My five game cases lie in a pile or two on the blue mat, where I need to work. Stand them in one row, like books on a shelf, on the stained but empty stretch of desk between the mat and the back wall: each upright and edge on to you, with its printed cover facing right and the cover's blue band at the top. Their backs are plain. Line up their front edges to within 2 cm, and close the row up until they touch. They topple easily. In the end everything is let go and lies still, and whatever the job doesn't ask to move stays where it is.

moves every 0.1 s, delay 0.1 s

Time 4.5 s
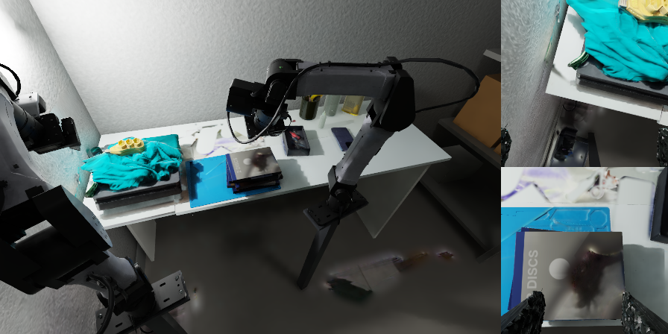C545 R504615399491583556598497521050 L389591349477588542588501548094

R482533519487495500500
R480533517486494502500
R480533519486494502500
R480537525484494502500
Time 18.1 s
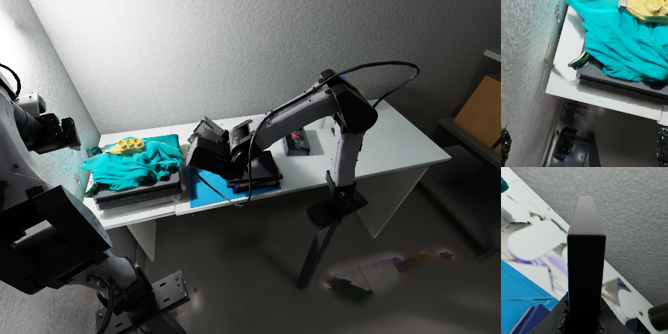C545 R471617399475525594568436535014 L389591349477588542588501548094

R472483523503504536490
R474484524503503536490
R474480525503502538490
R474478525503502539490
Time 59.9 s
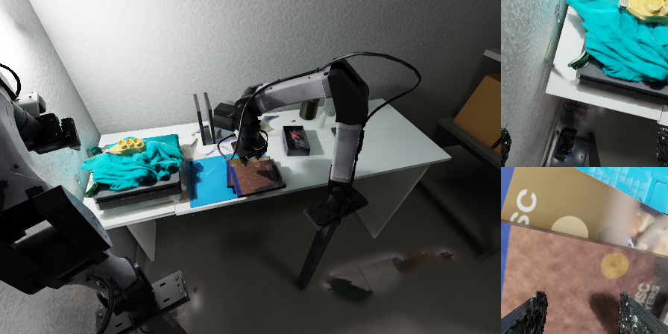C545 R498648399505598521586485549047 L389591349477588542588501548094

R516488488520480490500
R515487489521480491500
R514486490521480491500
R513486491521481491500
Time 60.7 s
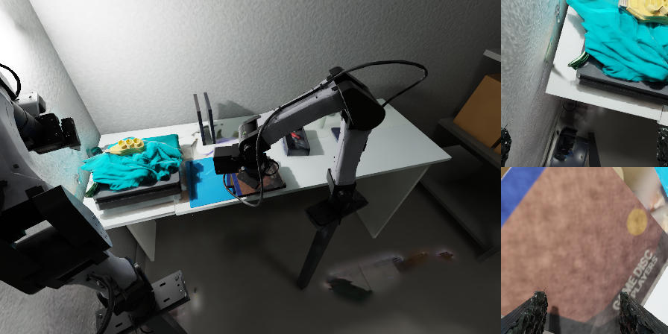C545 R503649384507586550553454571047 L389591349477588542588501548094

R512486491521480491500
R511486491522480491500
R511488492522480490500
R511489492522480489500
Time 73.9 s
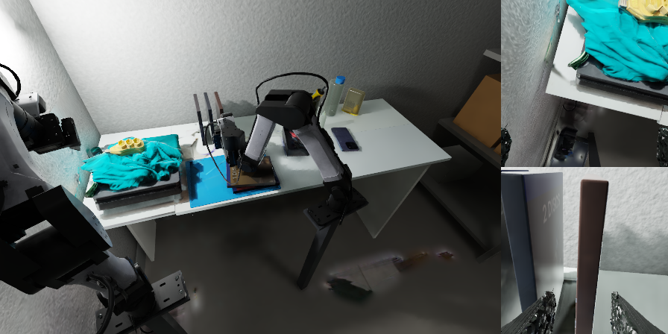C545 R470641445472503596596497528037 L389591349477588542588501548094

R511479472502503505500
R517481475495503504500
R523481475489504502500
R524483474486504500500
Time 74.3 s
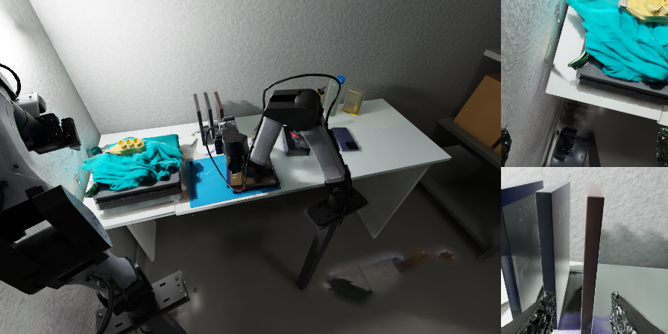C545 R473637434472504596596498528037 L389591349477588542588501548094

R523490470483503497500
R526504468480503491500
R528514471480503487500
R532513469479503487507
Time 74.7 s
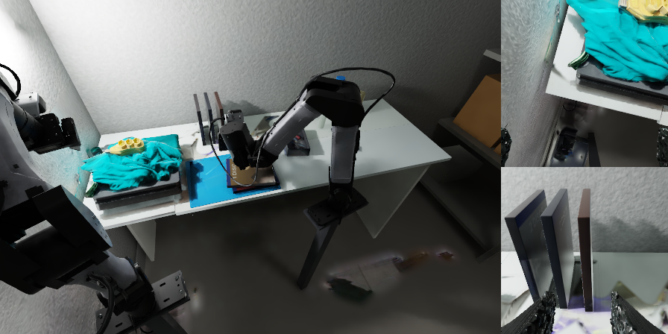C545 R478629424471517594596506528037 L389591349477588542588501548094

R533509469479503487507
R529502471481503489500
R529498468480502491500
R531500465478502490500
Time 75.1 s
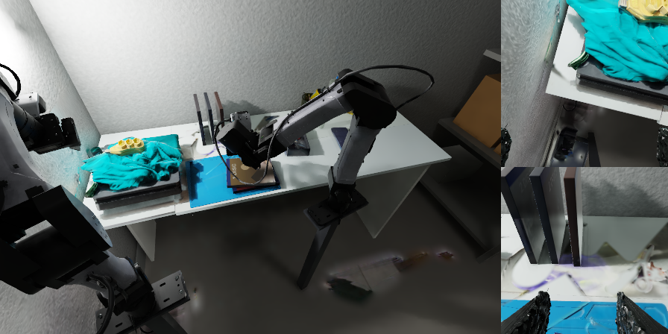C545 R485629414474536589596503527043 L389591349477588542588501548094

R530501467480502490500
R532498466479502490500
R534498467479502490500
R533495468480502491500
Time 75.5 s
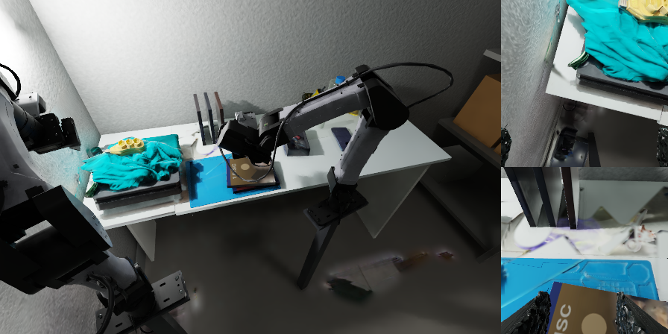C545 R491628404476554581596503527043 L389591349477588542588501548094

R527495477486502492500
R524496481488502492506
R522496483489502493506
R519494483490502494500
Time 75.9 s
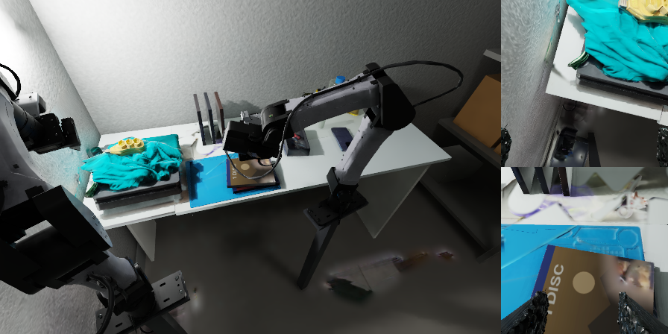C545 R496628397479566572597502526047 L389591349477588542588501548094

R517492485491501496500
R516492488492501496500
R515491490493501496500
R513490490494501497500
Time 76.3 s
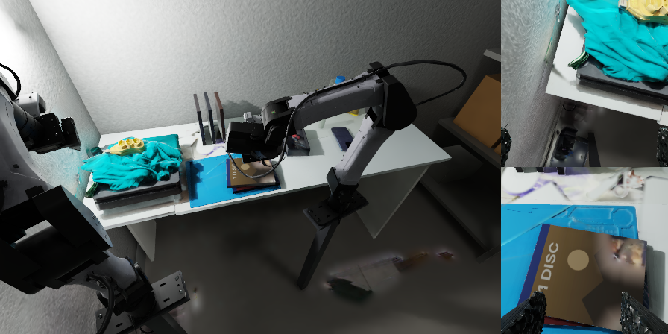C545 R499628392482572567597501525049 L389591349477588542588501548094

R513491490495501497500
R513491491495501497500
R512491493496501497500
R510491496497501497500
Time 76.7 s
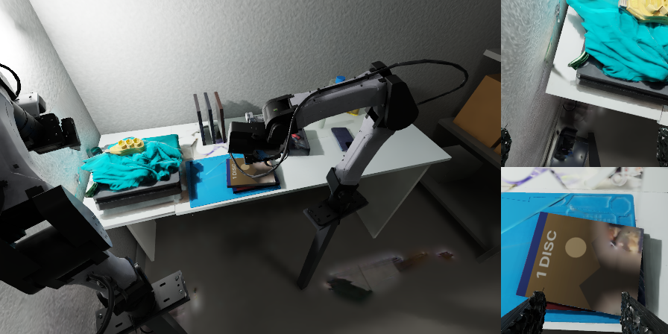C545 R501628390483575563597501525049 L389591349477588542588501548094

R509491498498500498500
R508491499
R507491499
R507492500
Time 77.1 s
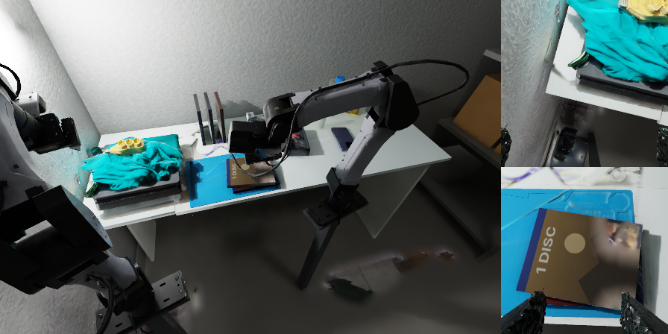C545 R502627389483576562597501525049 L389591349477588542588501548094

R506494500
R505496500
R504498500
hold
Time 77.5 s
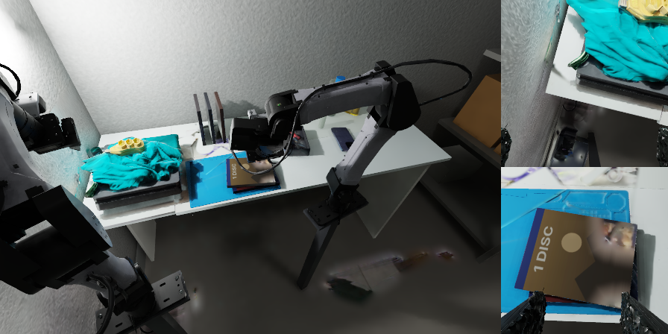C545 R503625389484577562597500525049 L389591349477588542588501548094

hold
hold
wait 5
R495508512496501499500
R491516524492501498500
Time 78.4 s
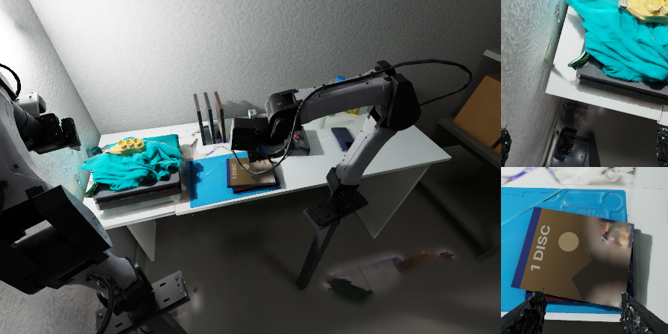C545 R504625389485577561597499525049 L389591349477588542588501548094

R487523534489500498500
R485521525492497498500
R481527522491494497500
R480532524490493496500
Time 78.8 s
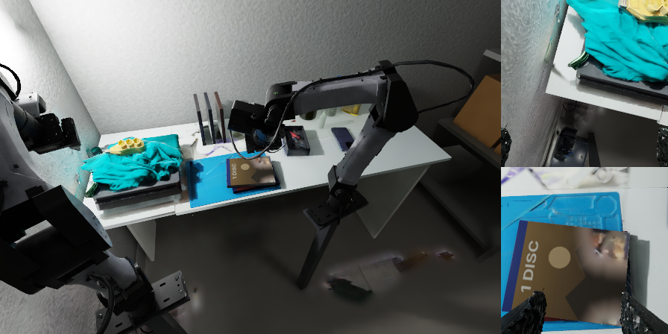C545 R502629398488583555598500521049 L389591349477588542588501548094

R480536532488495496500
R483529525491495497500
R480527523490494499500
R477525527490494500500
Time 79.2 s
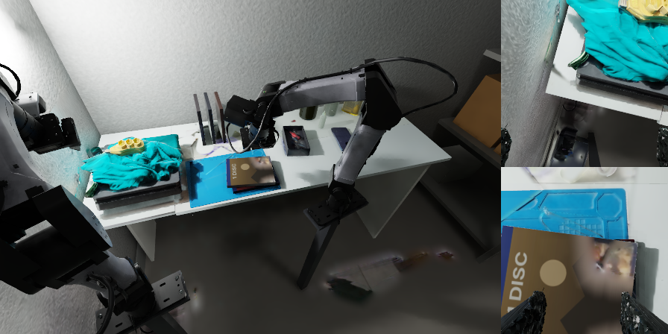C545 R501636406493588546598497520049 L389591349477588542588501548094

R475528534488496500500
R480524528491496500500
R480525525491495500500
R481525526490495501500
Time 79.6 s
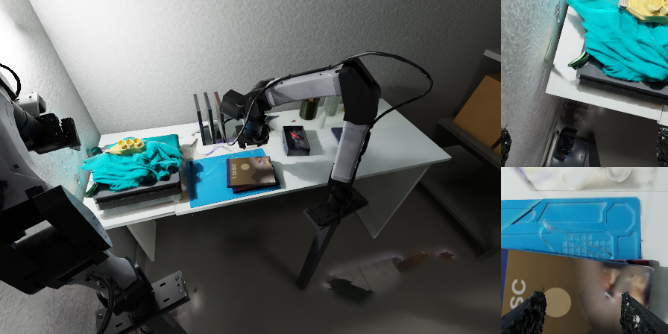C545 R498643415495593537598497521049 L389591349477588542588501548094

R479526530490496500500
R484525527491497500500
R486525518493496501500
R489525511495495501500
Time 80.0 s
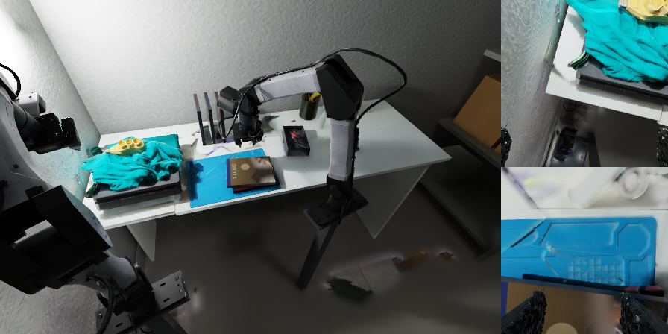C545 R494648423496596529598498521049 L389591349477588542588501548094

R490525510496496501500
R491523510497497501500
R492521509498498501500
R492520508
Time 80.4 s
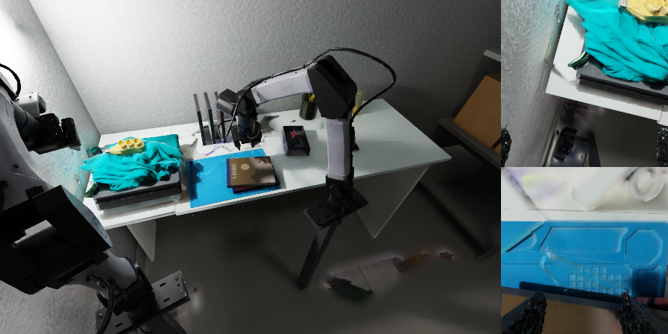C545 R493652424496597525597498523049 L389591349477588542588501548094

R493520507
R494521506
R496523505
R498524503
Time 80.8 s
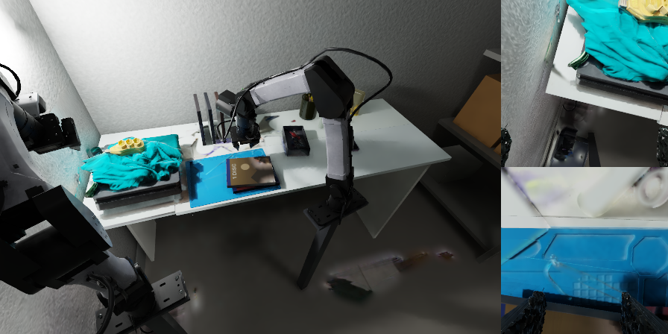C545 R491654426495597526597499524049 L389591349477588542588501548094

R500523502
R502522501497498499500
R503522500497498499500
R503522500497499498500
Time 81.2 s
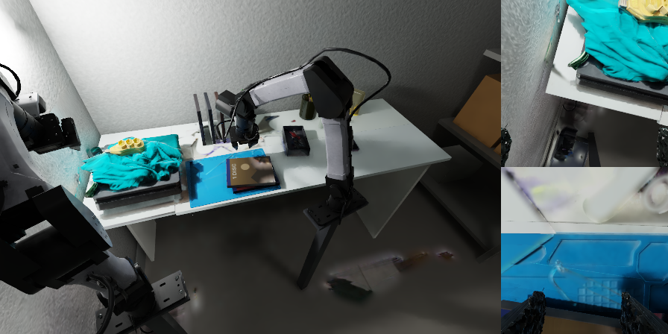C545 R490654426493596526597500524049 L389591349477588542588501548094

R503518500498499498500
R500510501
R499502501
hold
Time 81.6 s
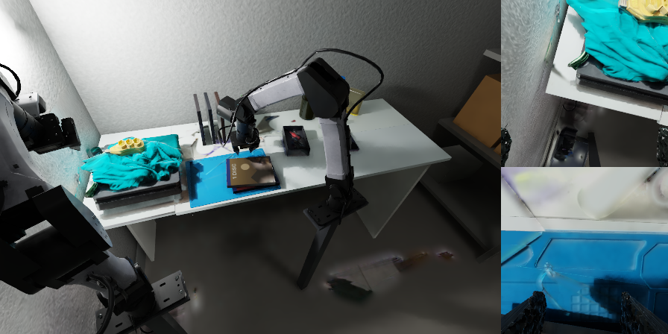C545 R491660426495597524597499525049 L389591349477588542588501548094

hold
hold
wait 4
R505502486494500498500
R508505473488500497500
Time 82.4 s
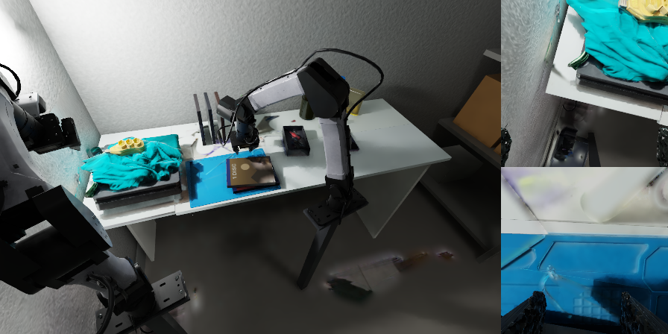C545 R491660426494597524597500525049 L389591349477588542588501548094

R511506459482500495500
R515505449477501493500
R514503458481501494500
R514501455481501494500
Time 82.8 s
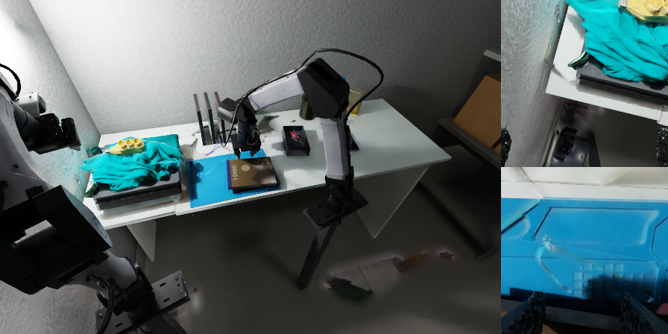C545 R493661420496599512597501525049 L389591349477588542588501548094

R514499453480501493500
R513498457483501493500
R512498464486501494500
R510497475490501495500
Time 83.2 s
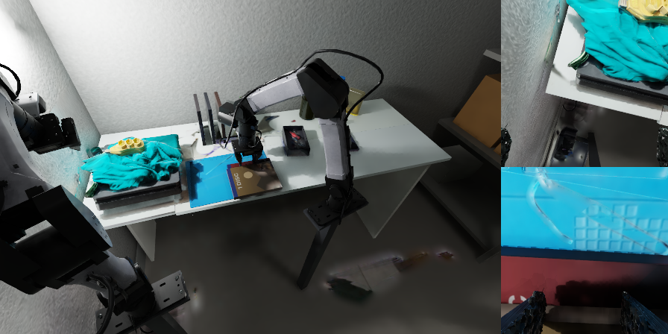C545 R494662411499600498597502525049 L389591349477588542588501548094

R509497482493501496500
R508497485494501496500
R507498486495501496500
R507480489501501497500
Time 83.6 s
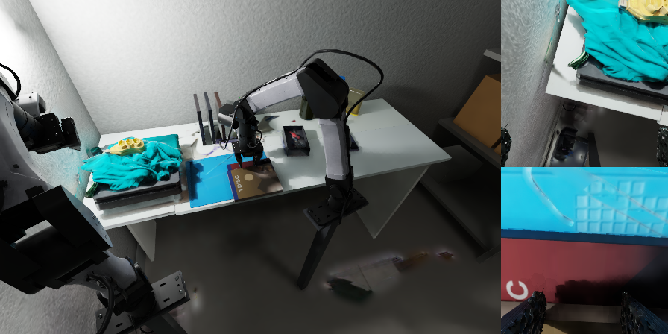C545 R495662408499600494597502525049 L389591349477588542588501548094

R506462492508501499500
R506455488512494497500
R506453486516488496500
R508465485518484493500
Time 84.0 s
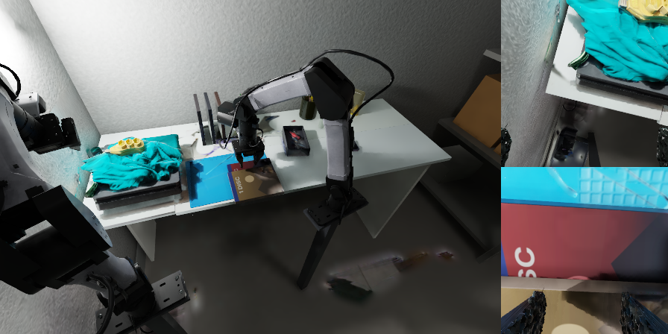C545 R496655404501600498596500528049 L389591349477588542588501548094

R510475485519482491500
R511483487519481490500
R514488487519480489500
R516491487520480489500
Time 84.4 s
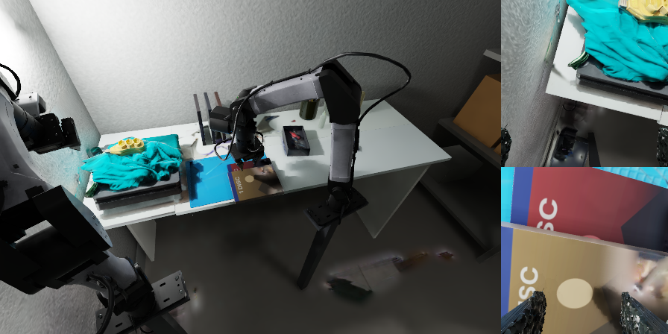C545 R495650396505599512589490545049 L389591349477588542588501548094

R516491488520479489500
R514489488521479490500
R512488490521479491500
R512488490521479491500
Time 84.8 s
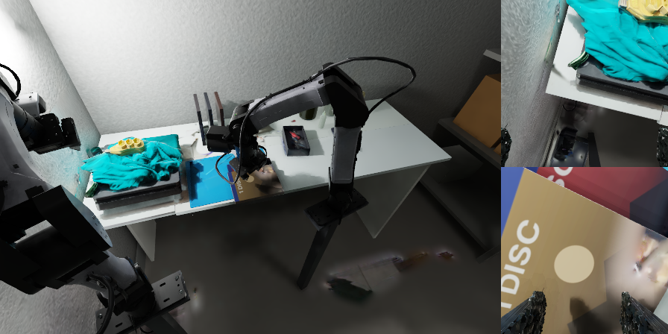C545 R498651388511595528575474561049 L389591349477588542588501548094

R512488490521479491500
R511487491521479492500
R511487491521479492500
R510486491521480492500
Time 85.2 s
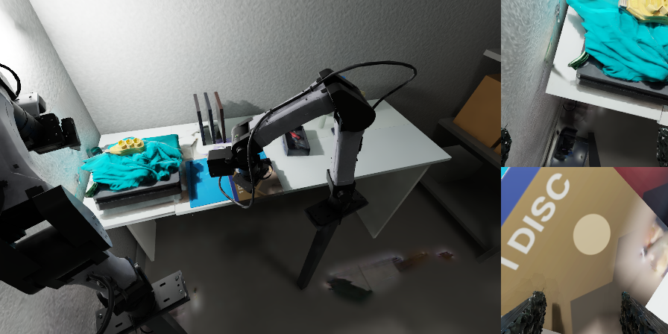C545 R500652381510589544557458571049 L389591349477588542588501548094

R509486491522479492500
R509487491522479491500
R510489491522479490500
R510491491523479490500
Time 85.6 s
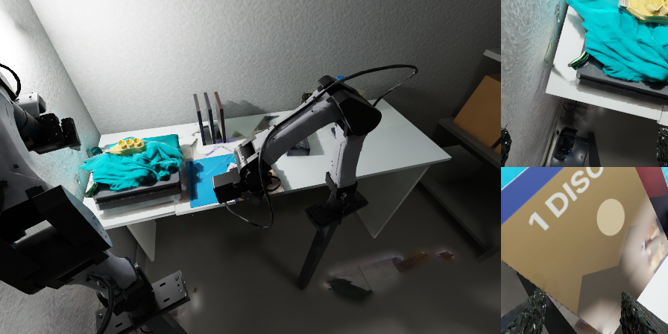C545 R502651374503581558539445574049 L389591349477588542588501548094

R510492491523479489500
R510492491523479490500
R508492492523480490500
R507496496523480491500
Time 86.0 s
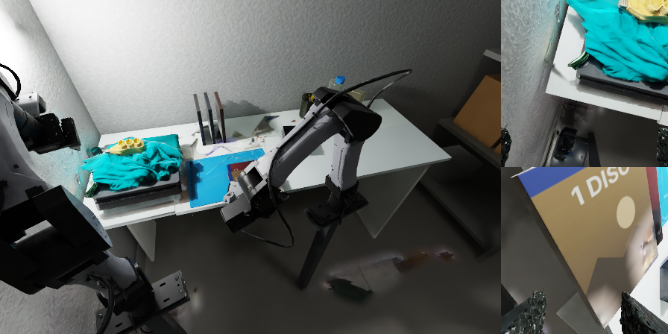C545 R504652367496572570517432571049 L389591349477588542588501548094

R507501499523479491500
R505506504522480492500
R500507505519481494500
R494507504515484497500
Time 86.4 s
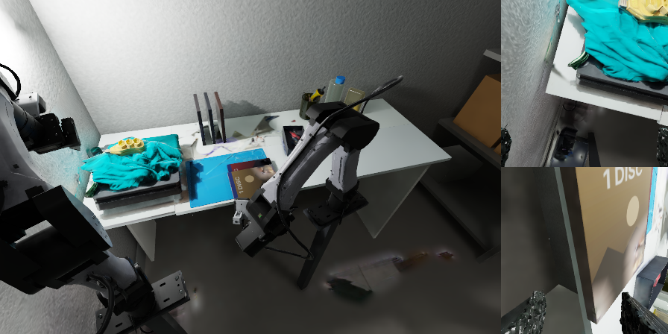C545 R508655365489560579496420560049 L389591349477588542588501548094

R489504504511488500500
R486501505509491501500
R486500506507493502500
R487500507507494501500
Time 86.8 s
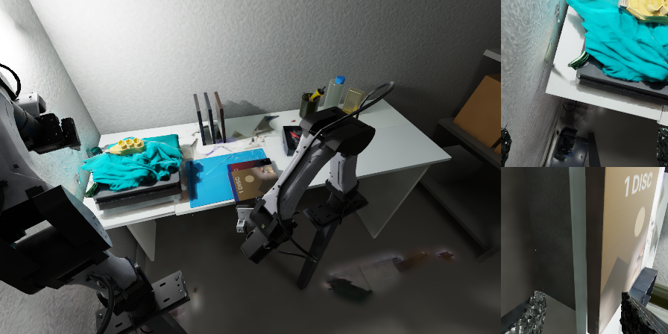C545 R507659365484556582489417555049 L389591349477588542588501548094

R488500508507495501500
R488500509507496501500
R490499509506496501500
R492497507506496501500
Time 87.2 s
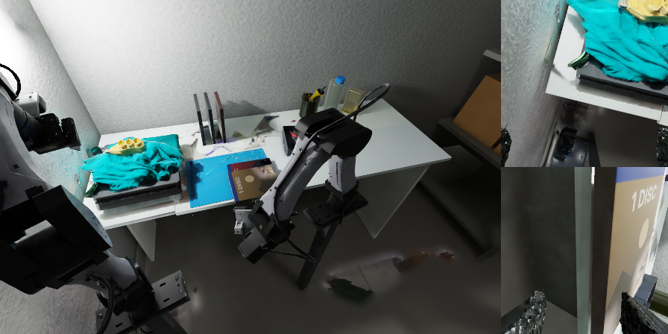C545 R505661366482555582488417554049 L389591349477588542588501548094

R493495506506496501500
R494494505506496501500
R495493505506497501500
R495493506506497501500
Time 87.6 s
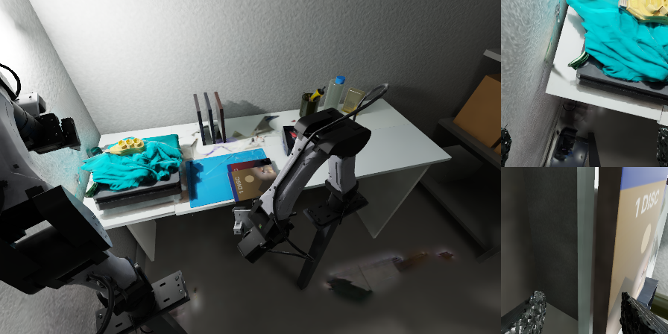C545 R505662366481555581487417554049 L389591349477588542588501548094

R496494505506498501500
R497495504505498501500
R499497502503499500500
R500498501
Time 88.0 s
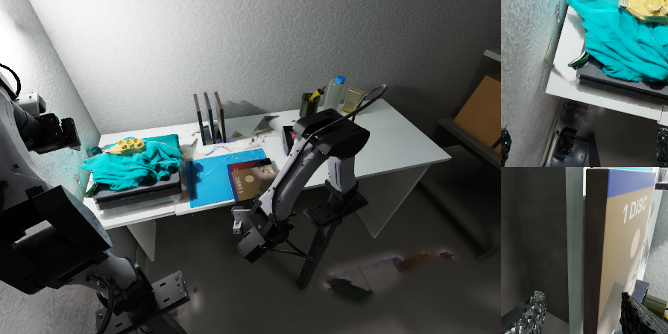C545 R503660367479551583487414549049 L389591349477588542588501548094

hold
hold
hold
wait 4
R494501507
